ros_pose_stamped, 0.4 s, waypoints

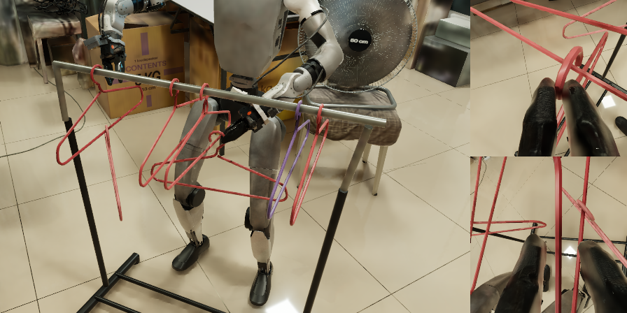R 317 -258 852, 59 46 -66, 18 -88 -44, 26. L 346 95 785, 60 -57 -56, -75 -64 -16, 7. Camera 1146 467 1317, -77 -33 -55, -42 91 5
right_pose: {position: {x: 0.3175, y: -0.2584, z: 0.8516}, orientation: {x: -0.912, y: -0.013, z: -0.327, w: 0.247}}
right_gripper: {position: 0.0263}
left_pose: {position: {x: 0.3458, y: 0.0949, z: 0.7852}, orientation: {x: 0.786, y: -0.401, z: 0.452, w: 0.132}}
left_gripper: {position: 0.0067}

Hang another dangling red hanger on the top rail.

right_pose: {position: {x: 0.3177, y: -0.2583, z: 0.8518}, orientation: {x: -0.912, y: -0.012, z: -0.326, w: 0.247}}
right_gripper: {position: 0.0272}
left_pose: {position: {x: 0.3451, y: 0.1086, z: 0.7881}, orientation: {x: 0.787, y: -0.390, z: 0.458, w: 0.135}}
left_gripper: {position: 0.0000}
